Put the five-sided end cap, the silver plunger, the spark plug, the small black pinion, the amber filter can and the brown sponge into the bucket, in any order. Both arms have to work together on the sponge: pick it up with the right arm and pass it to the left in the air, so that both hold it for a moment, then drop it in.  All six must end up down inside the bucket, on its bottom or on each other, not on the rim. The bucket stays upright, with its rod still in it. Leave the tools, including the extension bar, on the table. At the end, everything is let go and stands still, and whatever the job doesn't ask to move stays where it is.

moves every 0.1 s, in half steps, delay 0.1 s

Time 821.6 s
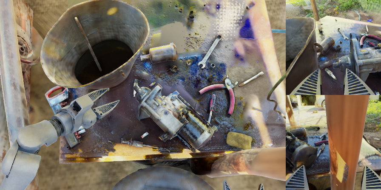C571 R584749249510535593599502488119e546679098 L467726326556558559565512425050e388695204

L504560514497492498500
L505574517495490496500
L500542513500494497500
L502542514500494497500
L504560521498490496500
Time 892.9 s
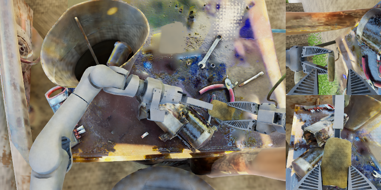C571 R571732310433567533520474594056e638690199 L551725314591539486467589531063e432665266

L532504502
L534504496
L527508495
L522508495
L518506496
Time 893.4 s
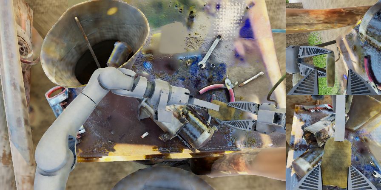C571 R571732310433567533520474594056e638690199 L557727314591539486467589531063e436665268

L515506497
L514506498
L514506498e512494504
L513506500e512492504
L513494503
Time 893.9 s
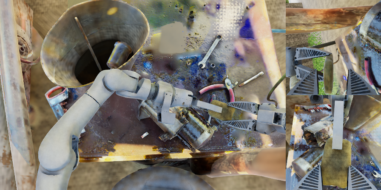C571 R571732310433567533520474594056e638690199 L560729313591539486467589531063e438665268

L510494500500500497460
L504498501498500499460
L502500501500500500460
L500502500500500500480
L499504502500500500488
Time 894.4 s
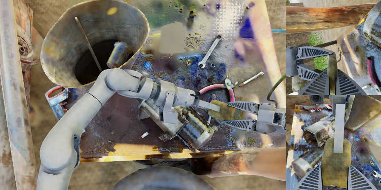C571 R571732310433567533520474594056e638690199 L562728313591538485468589531012e439664269

L499504502500500500488
L499504502500498500488
hold
hold
hold
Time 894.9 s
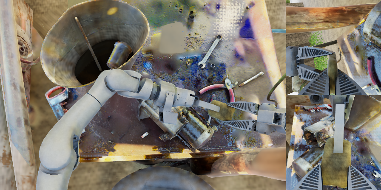C571 R571732310433567533520474594055e638690199 L562728312591538486468590531012e439665269

hold
R500500500500500500540
R500500500500500500540
R500500500500500500540
R500500500500500500516 L503496500
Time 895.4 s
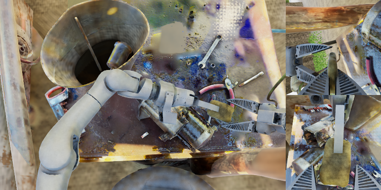C571 R571732310433567533520474594091e638690199 L561729313591538486467589531012e439665268

R500500500500500500507 L501496498
hold
hold
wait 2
R499492507502502501500
R500484513503504500500
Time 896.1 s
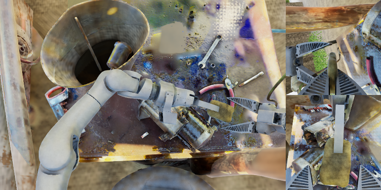C571 R571732310433567533520474594101e638690199 L561729313591538486467589531012e438665268

R502468520504508501500
R505454522506510502500
R524444501503506500500
R540440478500500497500
R531462484
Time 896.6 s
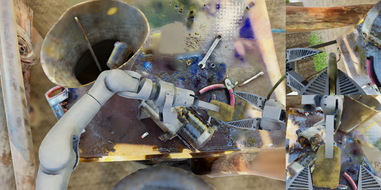C571 R574722312434565537525472593101e639687199 L561728313591538486467589531012e438665268

R514486496e499502502
Re496510505
R500514497
R501512498
R502506501
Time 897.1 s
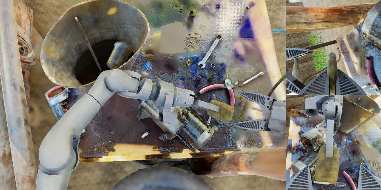C571 R576718311434565537524471593101e639686198 L561728313591538486467589531012e438665268

R502504501
L482490514494494501490
L462480526490486500490
L444478535487480500490
L438478537486478502490
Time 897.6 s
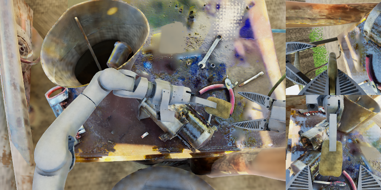C571 R576719311435566538524471593101e639687198 L557725316592537490466591524012e435664267

L442478538487480500490
L442476538487480500490
L441476540487480500490
L437472542487478500490
L461484527494486501490
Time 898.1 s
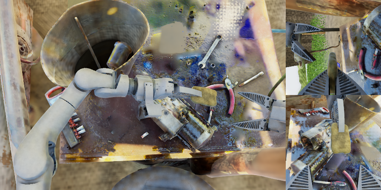C571 R576719311435566537524471593101e639687198 L544719325593536502464593506012e424662263

L461484527493486502490
L451478533487482500490
L439472541487478500490
L459484526494488501490
L460482525493488499490e478500485
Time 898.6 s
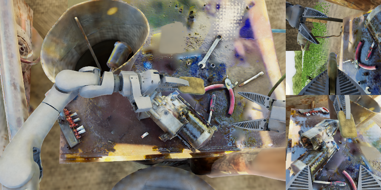C571 R576719311435566537524471593101e639687198 L532713333592536513464593492012e416658257

L450478532487482500490e473500479
L439478539484478500490
L460488525492486501490
L460484525493488499490
L451480530487484500490
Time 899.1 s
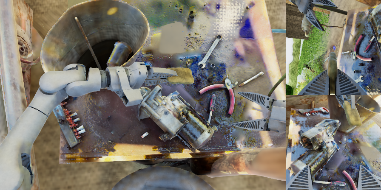C571 R576719311435566537524471593101e639687198 L522708339590537521467592479012e411657253

L439474541486478502490
L437470542487476500490
L438470537487478500490
L438474537484478500490
L438474537484478500490
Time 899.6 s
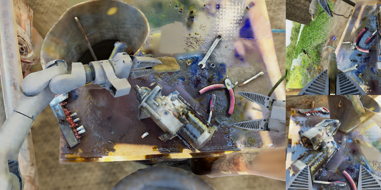C571 R576719311435566537524471593101e639687198 L508702347586541532473588461012e406654248

L438474537484478500490e484496482
L439474536487480500490e485498483
L438488533484478500490
L434490535482476501490
L442482531486480499490
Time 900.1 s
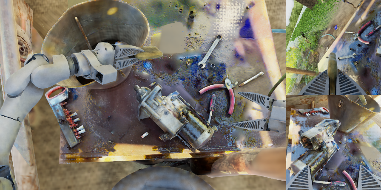C571 R576719311435566537524471593101e639687198 L492696357578547542483580443012e403651244

L438490530484480500490
L431498532482476501490
L443500527486480502490
L444512522483480502490
L437526522480478502490
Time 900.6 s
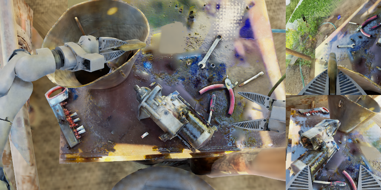C571 R576719311435566537524471593101e639687198 L479695362571553547492572431012e402649242

L448522518484480500490e497506498
L450526514484480500490e495508496
L443548511479478504490
L450542509482482504490
L449536510485482503490
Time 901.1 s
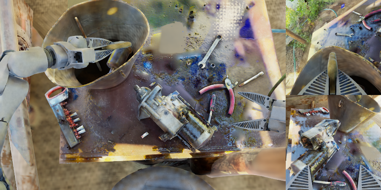C571 R576719311435566537524471593101e639687198 L467702366561561550505560420012e401649241

L444542509482478504490
L451538507483482502490
L452536506483482502490
L447542506483478502490
L455538505485480503490
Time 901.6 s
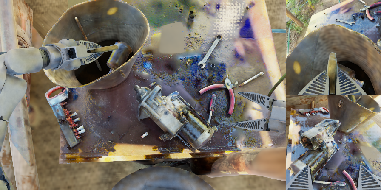C571 R576719311435566537524471593101e639687198 L454712368552570550517548414012e402649242

L453540504483480502490
L449544503483476502490
L455540503486480502490
L455540503486480502490
L450548502483476502490
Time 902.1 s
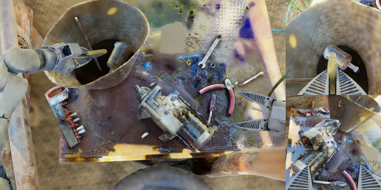C571 R576719311435566537524471593101e639687198 L443722369541577548533537413012e403649244

L459544501485480503490
L460544502485480503490
L460546502485480503490
L463544502488480503490
L479528501492488501490
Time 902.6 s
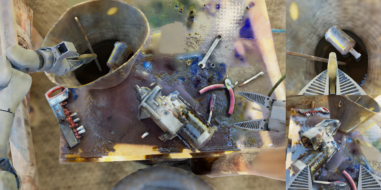C571 R576719311435566537524471593101e639687198 L432732369531584544548526416012e407650248

L485526503494490501490
L486526504494490501490
L485526503493490502490
L488522503496492502490
L490518503496494502490
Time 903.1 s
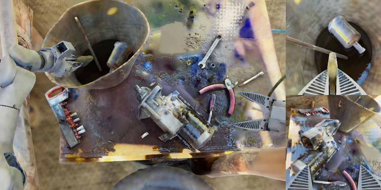C571 R576719311435566537524471593101e639687198 L428738370527586543555522420012e410650251

L490516503496494502490
L493514502497494500490
L492514501
L492512501499496502490
L493510502498496503490
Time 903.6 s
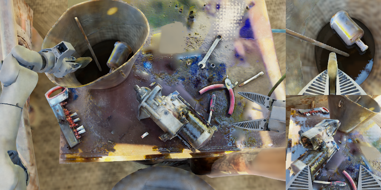C571 R576719311435566537524471593101e639687198 L427741370524588542559521422012e411651253

L496508502
L496504502499498502540
L497504500500498500540
L497502500500500500540
L497502500500500500516
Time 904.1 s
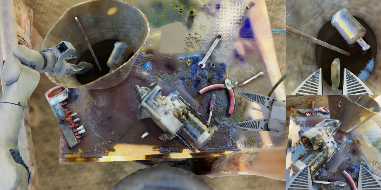C571 R576719311435566537524471593101e639687198 L426742370523588541560520423048e412651253

L497500500500500500507
hold
hold
hold
hold
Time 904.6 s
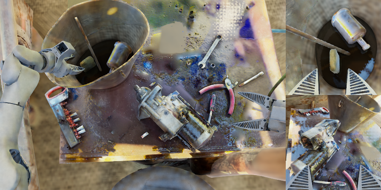C571 R576719311435566537524471593101e639687198 L426742370523588541560520423059e412651253

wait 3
L498474496
L496448492503498500500
L491418488507496501500
L484402485507494501500
L482388484508494499500
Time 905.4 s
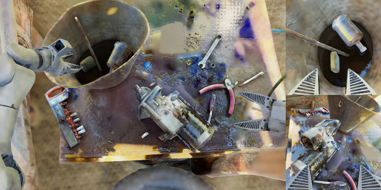C571 R576719311435566537524471593101e639687198 L425729368522587544561523424059e408646248

L485382480508494499500
L484380475506496499500
L484380475506496499500
L490426487
L495472496
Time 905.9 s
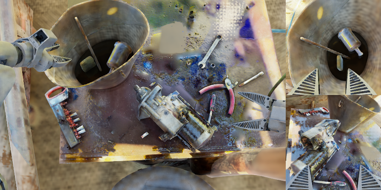C571 R576719311435566537524471593101e639687198 L422705363522585548563526427059e403639240

L498498496
L498500496
hold
hold
hold
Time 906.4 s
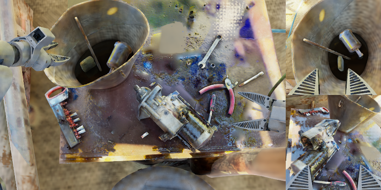C571 R576719311435566537524471593101e639687198 L422703363521585549563526427059e403638239

hold
hold
hold
hold
hold
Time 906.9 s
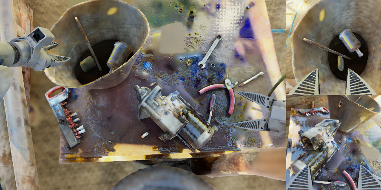C571 R576719311435566537524471593101e639687198 L422703363521585549563526427059e403638239

hold
hold
hold
hold
hold
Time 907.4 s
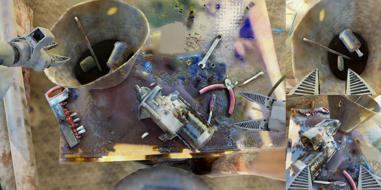C571 R576719311435566537524471593101e639687198 L422703363521585549563526427059e403638239

hold
hold
hold
hold
hold
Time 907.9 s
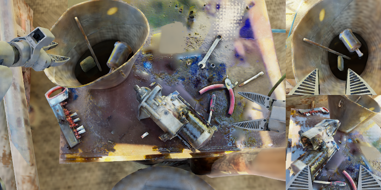C571 R576719311435566537524471593101e639687198 L422703363521585549563526427059e403638239

done
